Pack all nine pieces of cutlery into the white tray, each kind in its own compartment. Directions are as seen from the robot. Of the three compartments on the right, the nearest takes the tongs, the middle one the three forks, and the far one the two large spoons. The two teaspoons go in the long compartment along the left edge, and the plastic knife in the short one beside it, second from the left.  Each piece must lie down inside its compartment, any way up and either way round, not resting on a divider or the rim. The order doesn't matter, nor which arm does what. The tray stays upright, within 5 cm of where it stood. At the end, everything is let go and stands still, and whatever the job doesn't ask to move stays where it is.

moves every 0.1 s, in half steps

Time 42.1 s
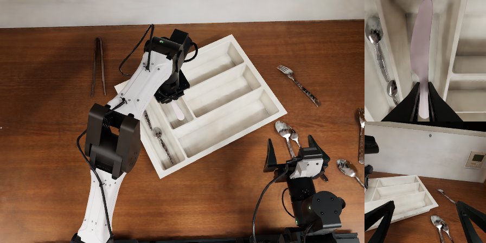C569 R565676309492509599599489509094 L492711351502600501588498547013

L502542494
L500536494
L501528496
L499524496
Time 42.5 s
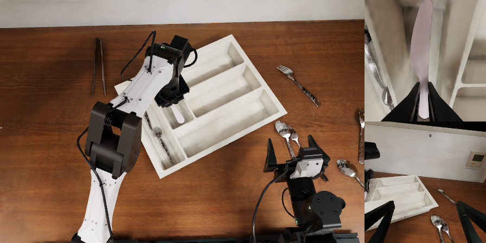C569 R565676309492509599599489509094 L492716350502600500588499547013

L500522500
L498522499
L498522499
L496524499
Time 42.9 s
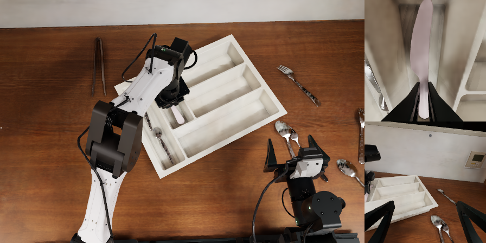C569 R565676309492509599599489509094 L492718351502600500588498547013

L496518499
L496514499
L496508501
L496508501
L496508501
L496508501
